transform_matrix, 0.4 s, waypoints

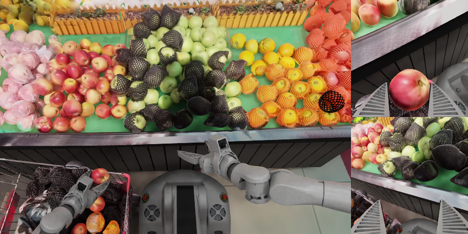R 448 -22 101, 58 47 -66, 43 -87 -23, 112. L 380 383 -65, 68 -14 -72, -42 -88 -22, 81. Camera 74 31 1016, 49 2 -87, 0 -100 -2
right matrix: 0.688 0.433 0.583 0.448 0.151 -0.871 0.468 -0.022 0.710 -0.234 -0.664 0.101; gripper: 0.112
left matrix: 0.605 -0.418 0.678 0.380 -0.448 -0.882 -0.143 0.383 0.658 -0.217 -0.721 -0.065; gripper: 0.081

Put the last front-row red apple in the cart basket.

right matrix: 0.687 0.434 0.583 0.448 0.152 -0.870 0.468 -0.022 0.711 -0.233 -0.664 0.101; gripper: 0.113
left matrix: 0.598 -0.705 0.381 0.304 -0.654 -0.704 -0.276 0.368 0.463 -0.084 -0.883 -0.211; gripper: 0.070
